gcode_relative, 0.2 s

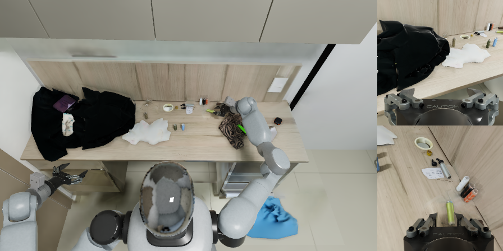R 744 -237 77, 48 46 -75, 86 -41 30, 33. L 298 460 200, 77 -28 -58, -35 -94 -1, 101. Camera -137 -37 1195, 56 -2 -83, -1 -100 2

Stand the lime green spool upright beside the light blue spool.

T1 G91 G1 X7.5 Y-5.8 Z-5.9 A-3.0 B0.2 C1.7 S33.7
